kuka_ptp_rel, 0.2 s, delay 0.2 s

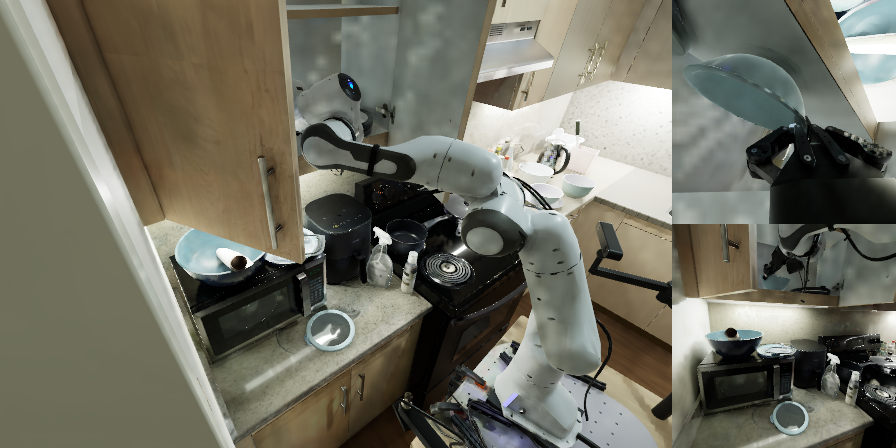R joints 26 27 -10 -59 6 146 -28, 823 288 718, 82 28 -50, -50 77 -40, 9. Camera 0 730 1061, 60 -55 -58, -67 -74 0

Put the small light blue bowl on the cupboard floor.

PTP_REL {A1 -0.18, A2 0.40, A3 0.08, A4 0.61, A5 0.10, A6 -0.01, A7 -0.24}
GRIP(45.3)
